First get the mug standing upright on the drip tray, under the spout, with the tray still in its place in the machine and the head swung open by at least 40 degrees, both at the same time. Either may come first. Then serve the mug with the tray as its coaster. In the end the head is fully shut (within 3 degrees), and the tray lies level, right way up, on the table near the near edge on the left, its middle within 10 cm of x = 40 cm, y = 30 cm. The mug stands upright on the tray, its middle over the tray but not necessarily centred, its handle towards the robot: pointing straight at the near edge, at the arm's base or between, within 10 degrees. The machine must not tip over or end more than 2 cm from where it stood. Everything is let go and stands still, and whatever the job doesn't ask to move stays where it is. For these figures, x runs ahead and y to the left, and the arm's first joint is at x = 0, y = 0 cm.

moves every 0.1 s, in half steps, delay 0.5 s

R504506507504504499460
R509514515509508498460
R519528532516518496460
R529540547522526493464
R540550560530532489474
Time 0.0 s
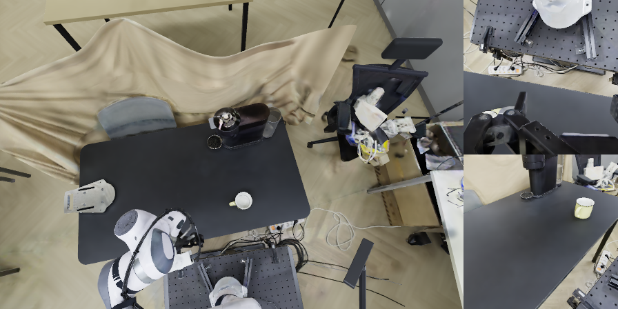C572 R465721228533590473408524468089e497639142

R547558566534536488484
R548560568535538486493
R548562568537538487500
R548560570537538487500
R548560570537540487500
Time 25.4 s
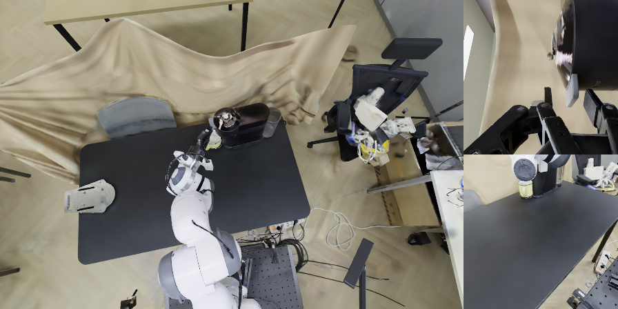C572 R476739364546498589498600504041e481658226

R497524520492498498500
R497524520493498496500
R495524517493498496500
R498522516493500496500
R499516512
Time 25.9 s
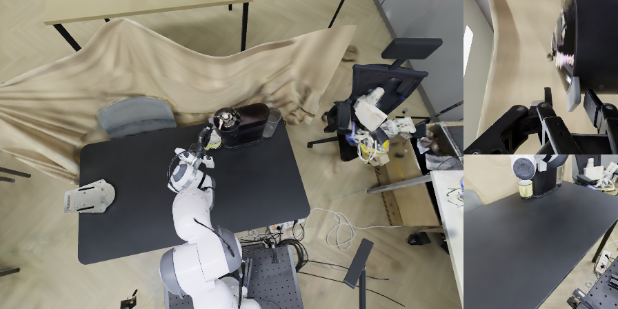C572 R478739366546498589498600503041e481659227

R498508508
hold
hold
R499496496
R500498494
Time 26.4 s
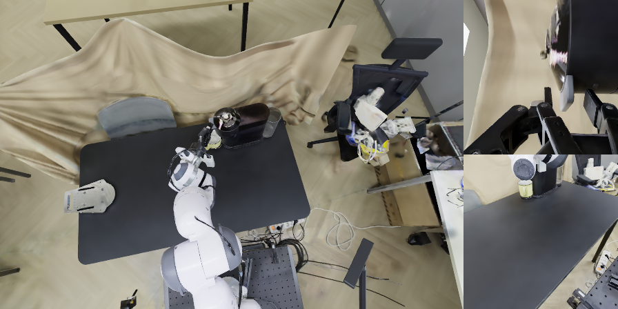C572 R477742368545500589500600500041e482661228

R502498494
R503498495
R503498495
R503498495
R503498495
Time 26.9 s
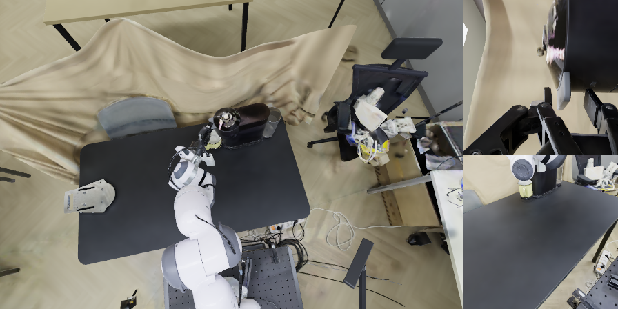C572 R477742369545500589501600500041e482662229

R502498494
R502498494499500502460
R502498494500500500460
R502498494500500500462
R502498494500500500473
R502498494500500500482
R502506494498500499492
R502506494500500500492
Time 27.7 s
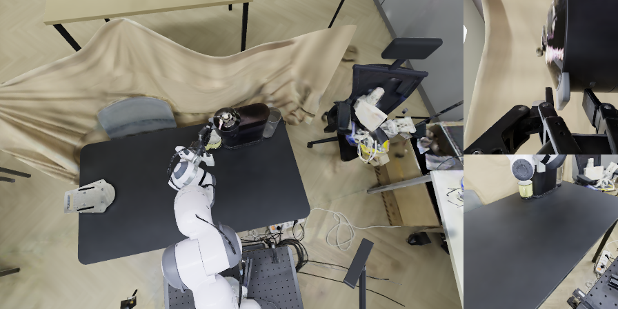C572 R477742369545500589500600500033e482662229

R502506494500500500492
R502506494
R502506494
R502506494
R502506494
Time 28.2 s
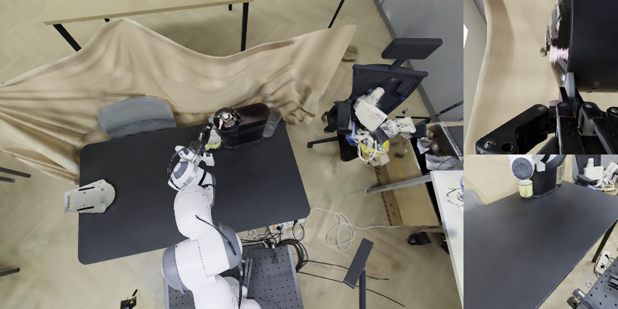C572 R477741369545500589500600500009e482661229

R502500494498500506492
R502492494497500512492
R502476494494500523492
R502460494491500533492
R503442495491500541492
R505430495490502547492
R509428496491502551492
R513426499491502551492
R518428501491502549492
R522430502491502549492
R526432505489502549492
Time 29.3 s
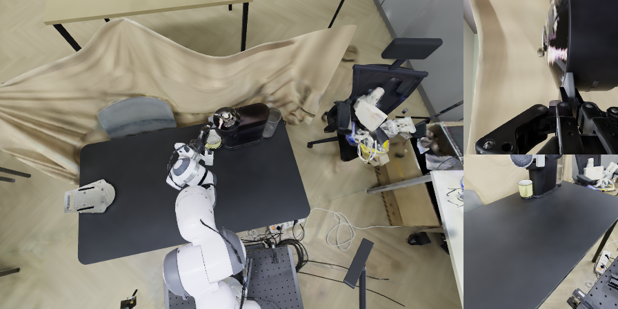C572 R477738369544511589487599495009e485657226

R527434507489502549492
R531436508490502547492
R534440511490502547492
R536444512490502545492
R538448514491502543492
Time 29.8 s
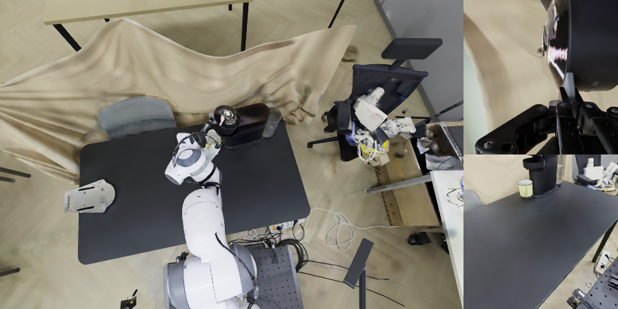C572 R479726369538530587458590487009e490650218

R532456512493502535492
R528464511495502528492
R520476509498502516492
R513482507499502510492
R511486507501502504532
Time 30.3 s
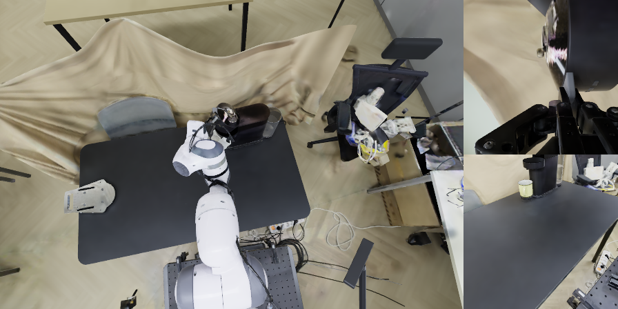C572 R484716370527547584434573481009e496647214

R509488506501502504532
R509488506503502503531
R509488506502502501522
R507490506502500501512
R504492507
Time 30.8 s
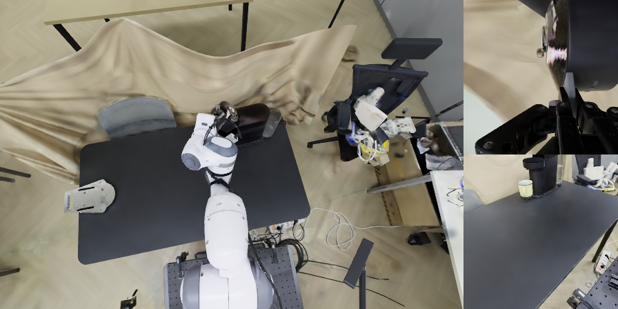C572 R487712371520553582425562478009e499647214

R500494506
R500496506
R498498506
R498498506
R498498506
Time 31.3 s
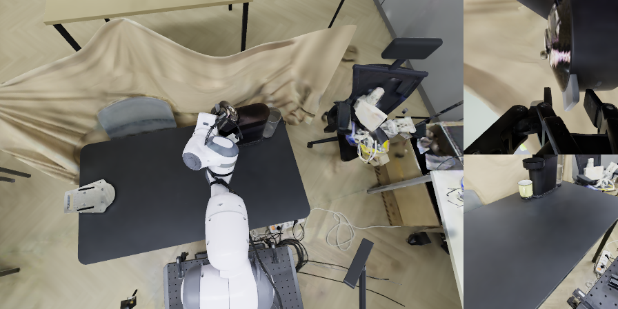C572 R488712371520553582424561479041e499647213

R498500506
R499502504
R499504504
R499504504
R499504504
R499504504
R499504504
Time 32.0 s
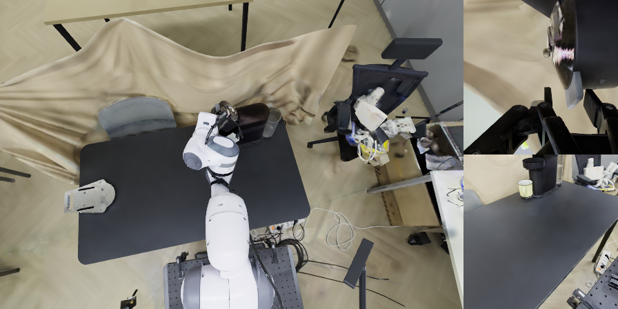C572 R488710371520553582424561479041e499647213

R499502504
hold
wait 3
R491510496502500494500
R484520492503500488500
R474532487505502481500
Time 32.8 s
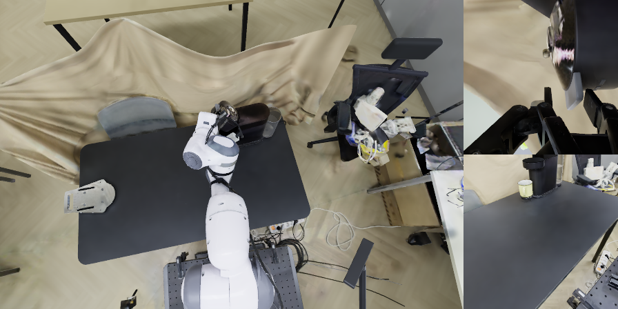C572 R488711372520553582424561479041e499647214

R471542484508504477500
R474546483512506470500
R478546482513506464500
R480550482515506460500
R482554481515504458500
R484556481515504458500
R488556484517502459500
